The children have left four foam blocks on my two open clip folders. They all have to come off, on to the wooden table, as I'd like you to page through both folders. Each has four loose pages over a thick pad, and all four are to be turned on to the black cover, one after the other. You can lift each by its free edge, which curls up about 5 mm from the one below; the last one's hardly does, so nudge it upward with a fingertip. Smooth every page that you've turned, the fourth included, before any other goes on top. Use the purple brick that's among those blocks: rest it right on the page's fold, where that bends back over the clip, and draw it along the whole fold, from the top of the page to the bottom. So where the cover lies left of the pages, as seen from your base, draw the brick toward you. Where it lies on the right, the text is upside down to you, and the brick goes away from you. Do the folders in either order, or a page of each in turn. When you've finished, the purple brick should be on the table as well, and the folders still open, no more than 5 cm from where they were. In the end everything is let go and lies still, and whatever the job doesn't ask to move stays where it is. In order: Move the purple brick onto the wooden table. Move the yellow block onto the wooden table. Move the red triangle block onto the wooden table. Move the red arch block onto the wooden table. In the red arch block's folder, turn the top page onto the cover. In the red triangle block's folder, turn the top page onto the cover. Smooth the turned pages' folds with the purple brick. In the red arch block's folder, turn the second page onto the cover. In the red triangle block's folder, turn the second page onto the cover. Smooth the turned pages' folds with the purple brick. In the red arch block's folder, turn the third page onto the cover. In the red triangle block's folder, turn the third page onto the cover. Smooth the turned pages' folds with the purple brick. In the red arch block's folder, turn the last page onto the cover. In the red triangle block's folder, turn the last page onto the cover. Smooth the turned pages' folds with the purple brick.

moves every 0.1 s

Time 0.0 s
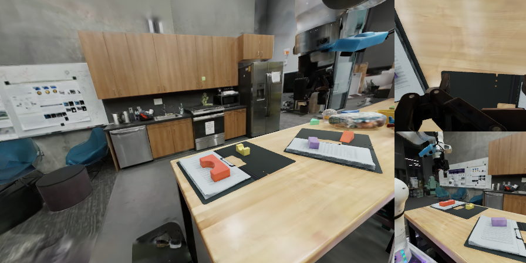C517 R588526354515599503410515459084e643462252

R509507510500504501479
R518514519500508501479
R527521528501513502482
R523517524501511501491
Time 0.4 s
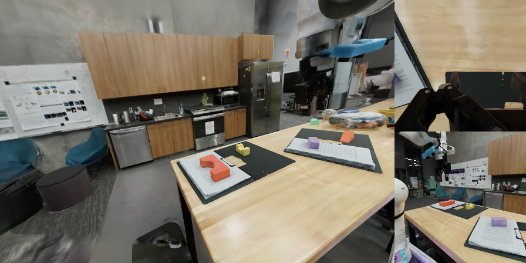C517 R592529358513599502407513465063e642462253

R524518526501511501500
R525518528502512501500
R529521532502514501500
R523516524502511500500
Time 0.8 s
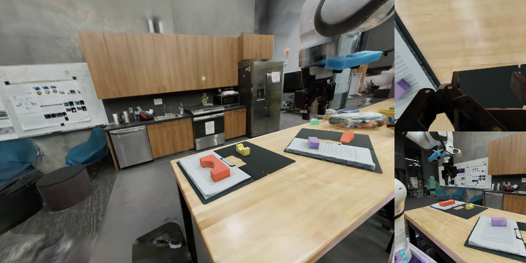C517 R599535365511599501404511475063e640460255

R524517525501511500500
R525518527502512500500
R529521531502514501500
R524516524501511500500
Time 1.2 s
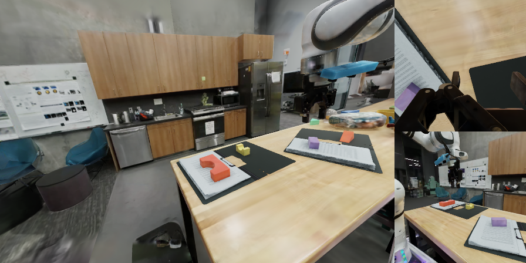C517 R606540372510600501401510486063e637458259

R525518525501512500500
R525518528501513500500
R529520532502514501500
R524515525501511500500
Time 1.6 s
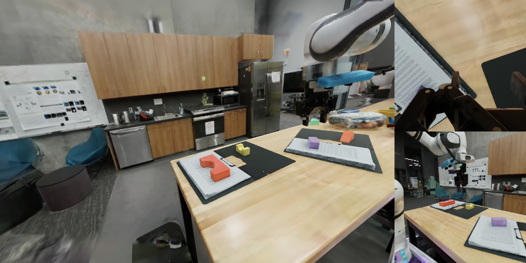C517 R612546379508600500400508497063e634455265

R525516527501511500500
R526516529501512500500
R530517534501514500500
R525513528501511500500
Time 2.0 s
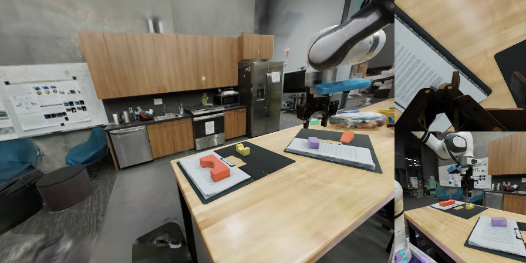C517 R619552386506600500401506508063e632454271

R526514529500512500500
R526515531501513500500
R529518535501514500500
R523514528500511500500
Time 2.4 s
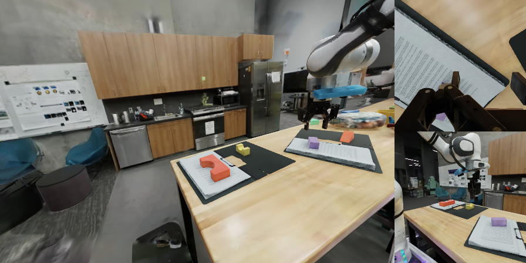C517 R626557393505600500402505519063e631452280

R524515529500511501500
R524516532500513501500
R528518535501515502500
R522514528500512502500
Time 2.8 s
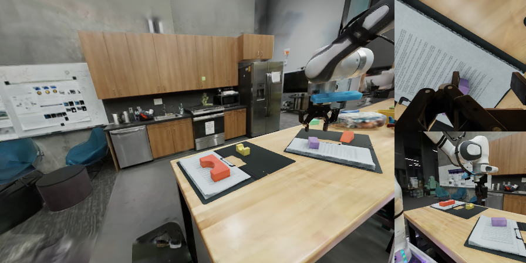C517 R633562400504600500405504530063e630452289

R523516529500512502500
R524517532500513502500
R526518534501514502500
R522515529501511501500
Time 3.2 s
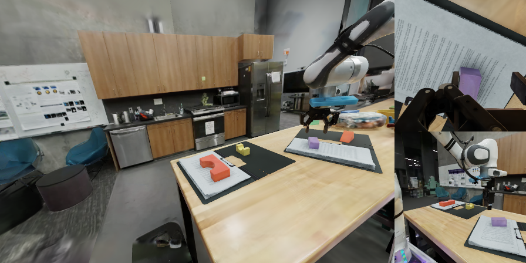C517 R640567407502600500409502540063e629452298

R520514526500510501500
R516511524500509501500
R515509522501509501500
R514508520501508501500
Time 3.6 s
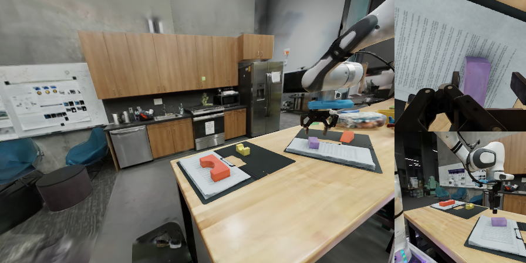C517 R645571412502600500412502547063e628454306

R513506517501507501500
R511505515500506501500
R510504514500506501500
R509503513501505501500
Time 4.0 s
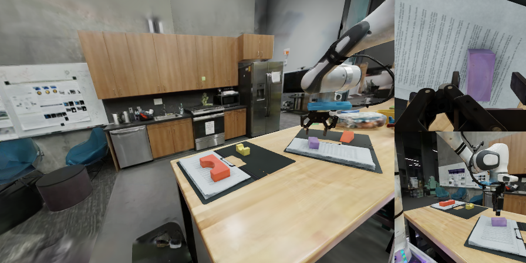C517 R647573415501600500414501551063e628455310

R509503512501505501500
R508503512501505501500
R507502510501504501500
R505501508500503500500
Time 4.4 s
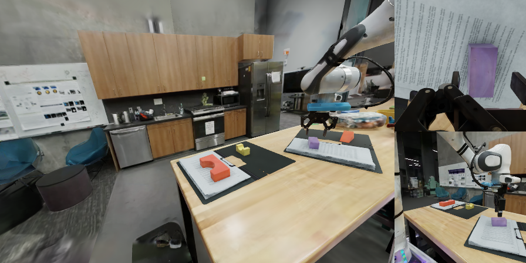C517 R649574417501600500415500553063e628455312

R504500507
R503499506
R502499505
R502498504
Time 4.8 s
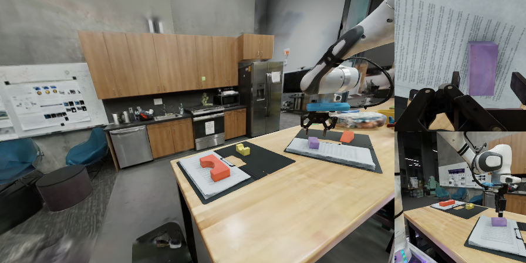C517 R649574418501600500416501554063e628456313

R502499503
R502499502
hold
hold
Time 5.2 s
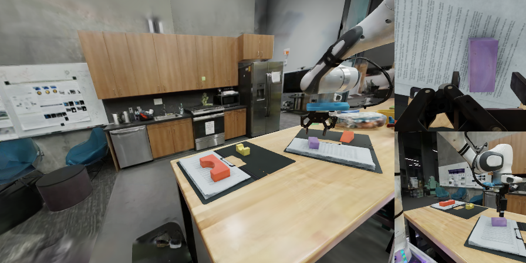C517 R650574419501600501416500555063e628456314

hold
R498500499
R498500498
R498500498
R499500498
R499500498
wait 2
R499508499
R499515499500499500500
R499520499501498500500
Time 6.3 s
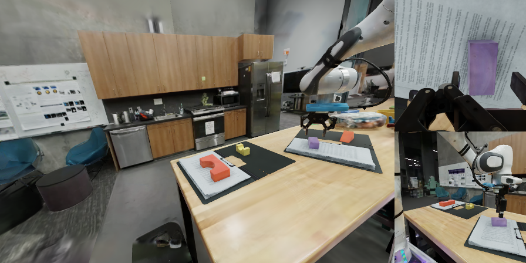C517 R649576418500600499416501555063e628456315

R500517500
R500517501502497500500
R501515502502497500500
R501514502503496500500
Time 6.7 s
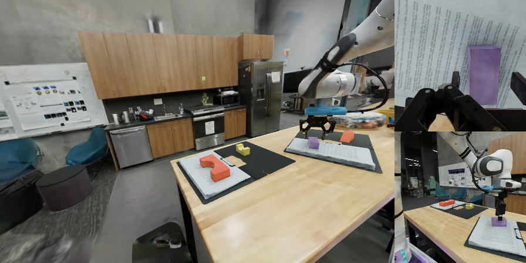C517 R649580418500600498416502555063e627457317

R501513502503496500500
R501513502503496500500
R502513501503496500500
R502512502503496500500
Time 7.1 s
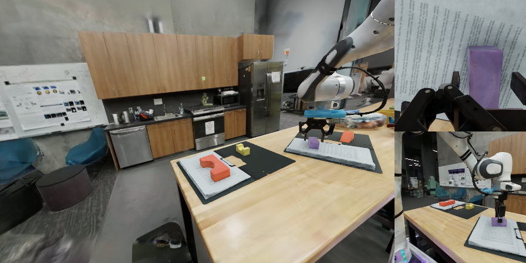C517 R649583418500600498416502554063e627458319

R502509501503496500500
R502506501503496500500
R502504501503496500500
R502503501503497500500
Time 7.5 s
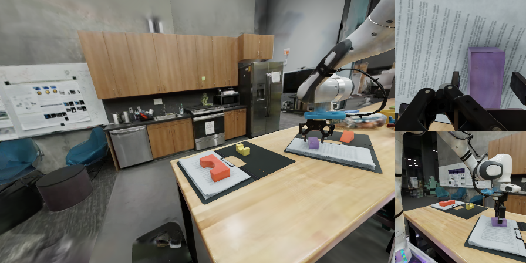C517 R649584418501600498416502554063e627458320

R502503502503497500500
R502503502503497500500
R501502500503497500500
hold
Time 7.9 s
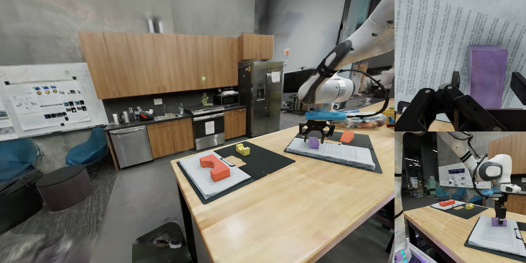C517 R649585419501600500415501552063e627458320

hold
hold
R499497500
R499497500
R500497499
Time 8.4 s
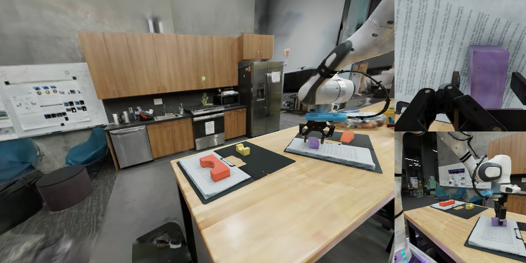C517 R649585419501600501414500551063e627458319

R500498499
hold
hold
hold
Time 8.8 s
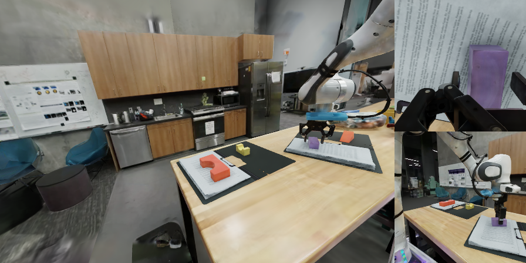C517 R649585419501600501414500551063e627458319

R500500499499500500460
R500500500499500500460
R500499500499500500460
R500499500499500500460
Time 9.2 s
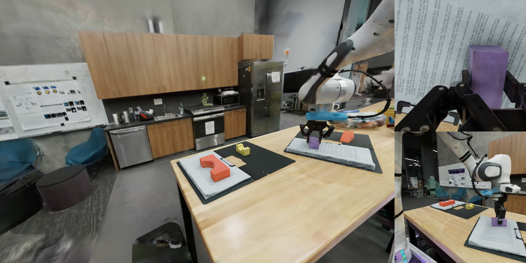C517 R649585418501600501414500551038e627458318

R498477500499499500460
R496455501499498500466
R484452506499491500468
R473457511500484499468
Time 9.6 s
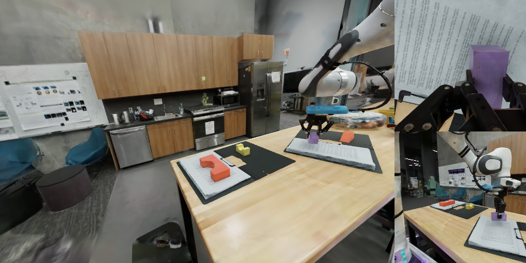C517 R646575419499600502412498547032e627456315

R475474510499486499468
R470492512498483498490
R467503514498480497490
R476506512498484497490
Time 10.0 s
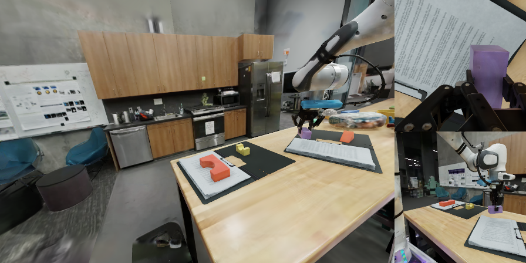C517 R636570422498600502405497531032e626455313

R473508516498483497490
R470509519498480497490
R478507518499485497490
R473508520499483497490
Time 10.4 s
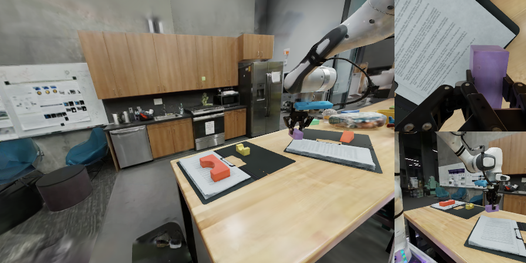C517 R627572424498600502401498515032e624456315

R469508521499481497490
R476507519499484498490
R472508520499483498490
R468509522499480498490
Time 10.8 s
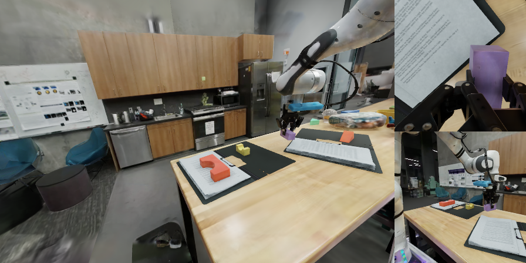C517 R618573428498600502400498497032e622458318

R475508519499485498490
R470511520498483498490
R468512521498482498490
R473511519498485498490
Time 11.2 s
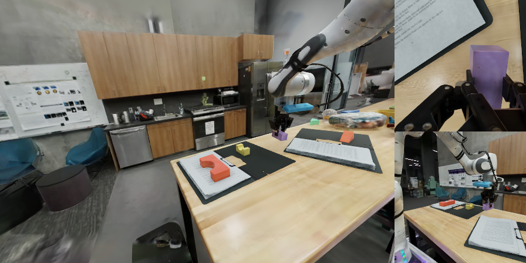C517 R609574432498600502402499479031e619459322

R479518516498488498490
R486523513499491498490
R491526512499493498490
R492525512500495498490
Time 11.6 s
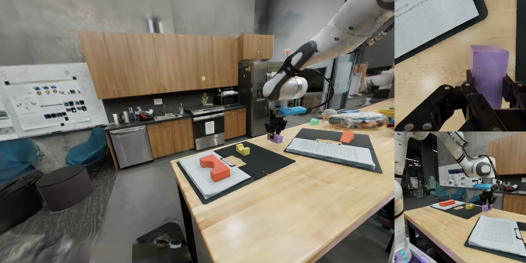C517 R605579433499600500405499470031e618461326

R492522513500496499490
R493518513501497499490
R494515513
R495514512
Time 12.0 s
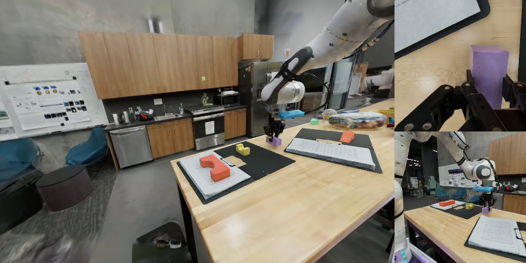C517 R604583433499600500405499468031e617463329

R496515511
R496515511
R497514510
R496511510
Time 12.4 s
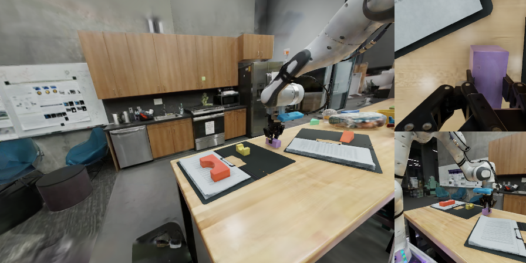C517 R604586434499600500405499467031e616464330

R496508509
R496507509
R496506509
R496506509
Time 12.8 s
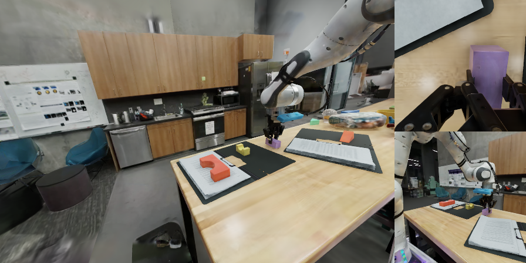C517 R603586434499600500405500467031e616464331

R497506508
R498504506
R499502504
R501500502
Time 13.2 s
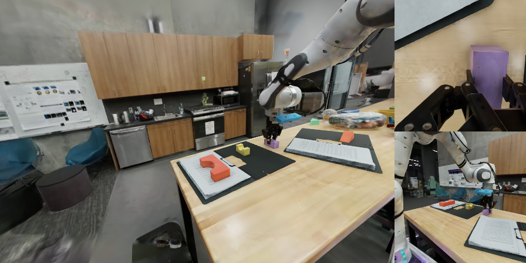C517 R602588436500600501406500467031e616465332

hold
hold
hold
hold
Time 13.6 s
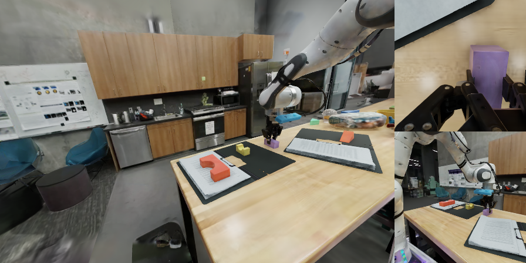C517 R603588437500600501406500467031e615465333

hold
hold
R500500498500500500532
R500500498500500500532
R500479498500500500532
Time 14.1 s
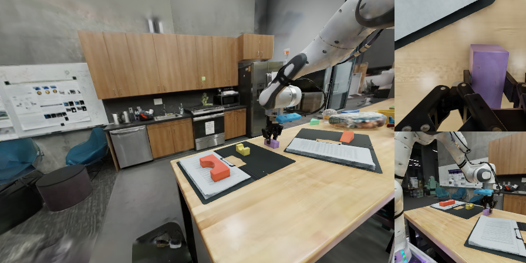C517 R603587437500600501406500467043e616465332

R500458498500500500524
R486446494499499500516
R473441487499499500507
R461457482
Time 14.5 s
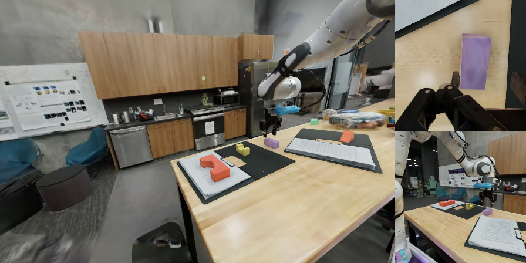C517 R598575437498600502406499465063e616463328

R456477479
R458493479498500498500
R460503479498500497500
R462506479498501497500
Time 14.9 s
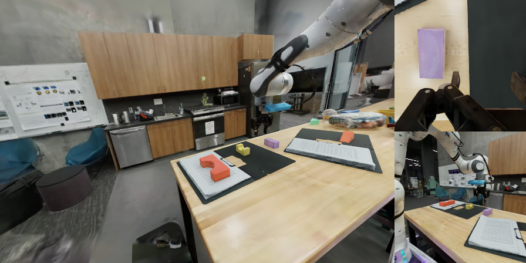C517 R583572432497600501407498463063e613461325

R464505481499501497500
R464505483499501497500
R464505484500501497500
R466505486500501497500
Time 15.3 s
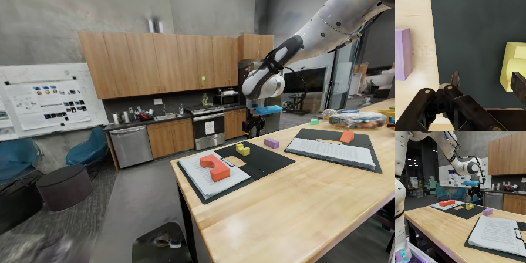C517 R570574427498600500407498462063e610461324

R476504490501501497500
R480503493501502497500
R484503496501502498500
R485502497501502498500
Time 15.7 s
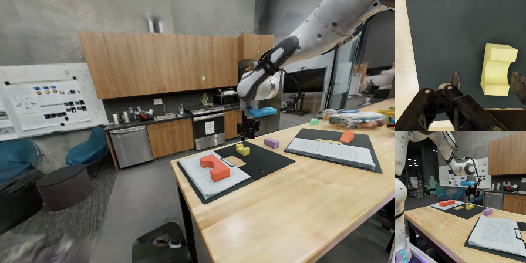C517 R563575424498600499408498461063e608462324

R486502498502502498500
R487501500502502498500
R489501501502502498500
R490500501502501498500
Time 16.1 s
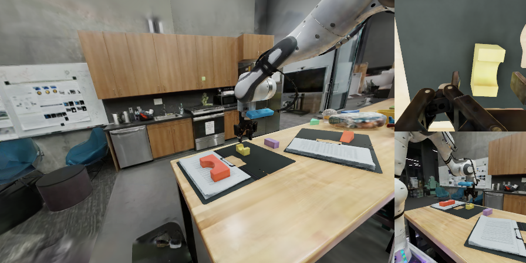C517 R559576422498600499408498461063e607462324

R491500502502501498500
R491500502502502498500
R492500502501502498500
R494500503501502498500
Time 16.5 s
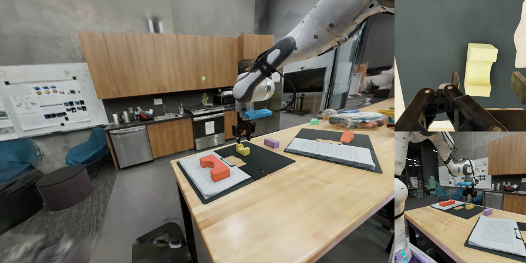C517 R556576422498600499408498461063e607462324

R497500504501502498500
R499499504501502498500
R500499504501502498500
R500499503501502498500
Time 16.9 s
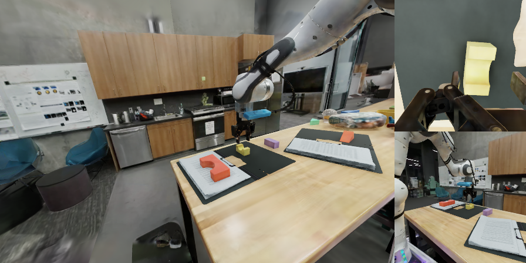C517 R556576422498600500408498461063e606463325

R500499502
hold
hold
R502500501
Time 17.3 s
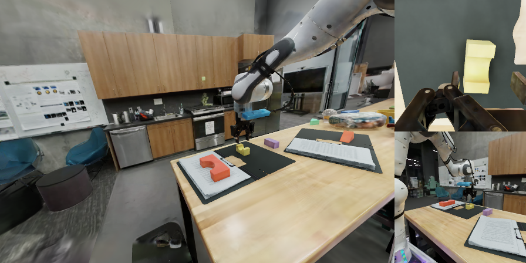C517 R555576423499600501407500462063e606463325

R502500500
hold
hold
hold
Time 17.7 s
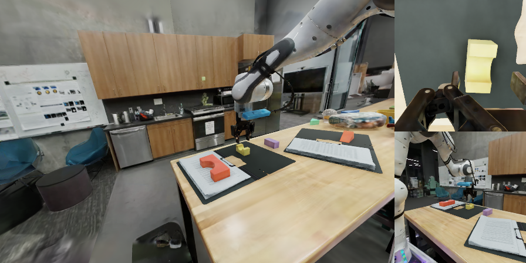C517 R555576423499600500407500463063e606463326

R500511499500501499500
R501520499500502499500
R501526500500503500500
R500522501
R499520502
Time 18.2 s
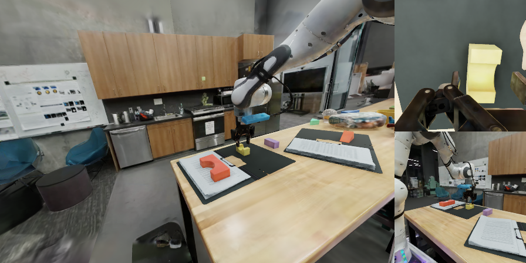C517 R556582422501600499407500464063e605465328

R499517501502502501500
R500514501502503501500
R500513501502503501500
R500512500502502501500
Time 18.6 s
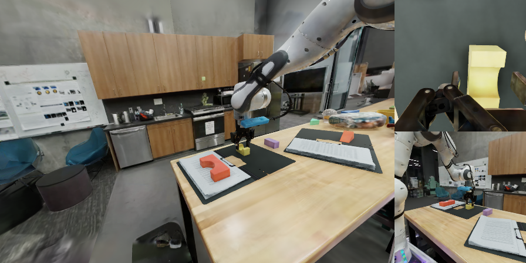C517 R555586423501600499406500466063e604466330

R500512500
R501512500
R501511500502502501500
R501508499
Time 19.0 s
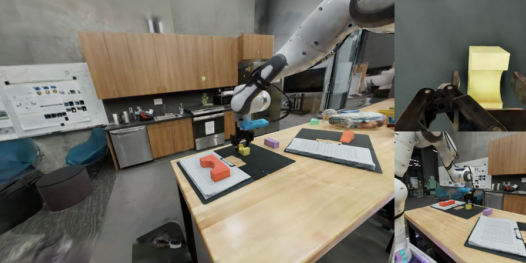C517 R555589423501600499406500467063e603467331

R501505499
R501503499
R501502499
R502501499
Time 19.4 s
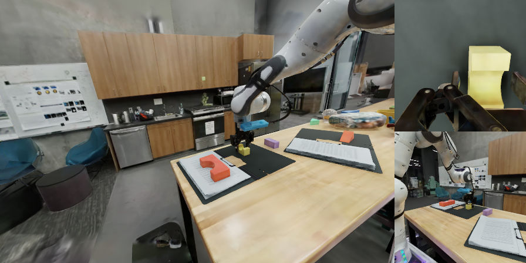C517 R555590423500600499405500468063e603467331

R502501499
R502500498
R502498498
R501497498
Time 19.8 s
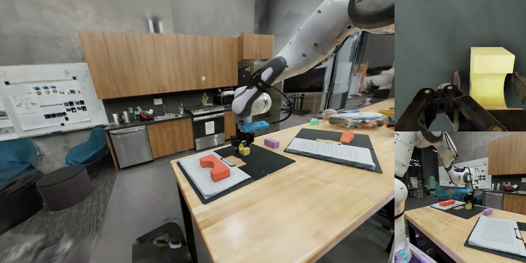C517 R556591423500600500405500468063e603467331

R500496498
R499497498
R499498498
hold
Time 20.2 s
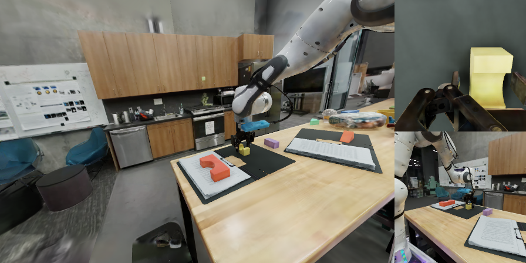C517 R556590423500600501405500468063e604467330

hold
hold
hold
R500500501500500500460
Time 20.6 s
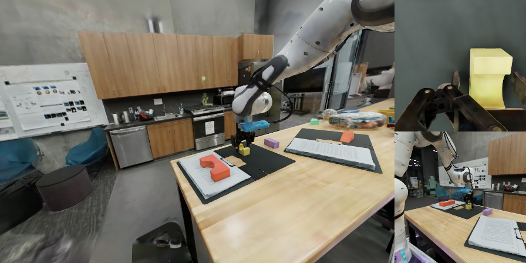C517 R556590423500600501405500468062e603466330

R499500500500500500460
R499500500500500500460
R499500500500500500460
R501476501500500500460
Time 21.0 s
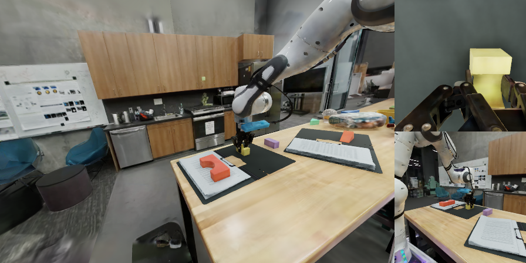C517 R556590423500600501405500468032e604466330

R502452502500500500467
R513448509499502500470
R525452515499503500470
R534464521498504500470
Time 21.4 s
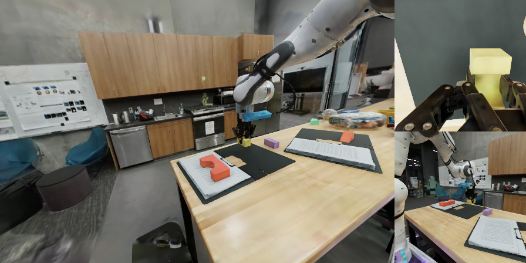C517 R559576426500600503404500471031e606463326

R527481516498502500490
R528493518497501500490
R530499521497501500490
R535501525497501500490
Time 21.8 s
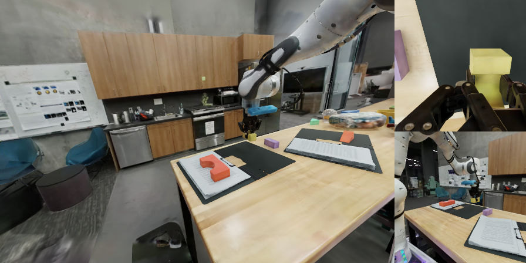C517 R569572431500600503403501476031e609462326

R529502524
R530502526497500500490
R530503528497500500490
R534503531497501500490
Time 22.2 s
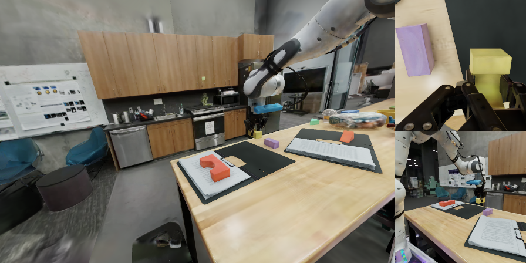C517 R579572437501600503402501480030e611463328

R527503526
R529503527497500501490
R530503528497501501490
R535503531498501501490
